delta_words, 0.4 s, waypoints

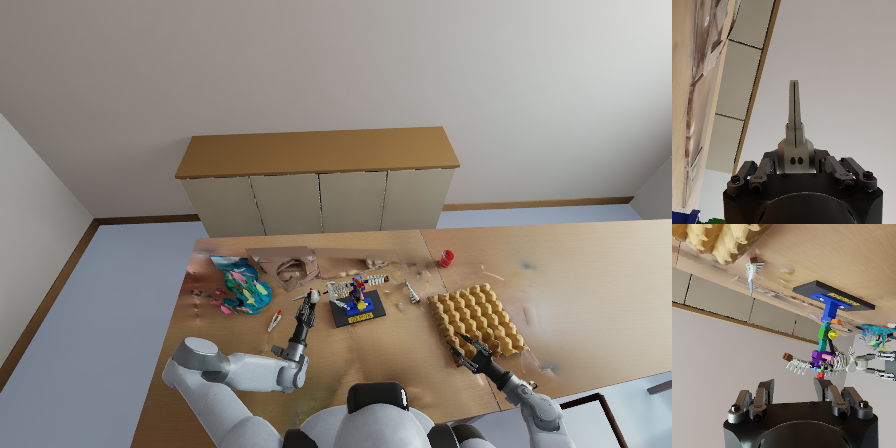R 376 1076 416, -64 12 76, -72 26 -65, 47. L -115 1113 603, 25 -14 96, -33 -94 -5, 38. Camera 1290, -2 75 66, 100 2 0

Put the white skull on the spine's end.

R tipaway 0 open 1 L right 5 up 2 away 1 tipaway 1 cw 1 close 38
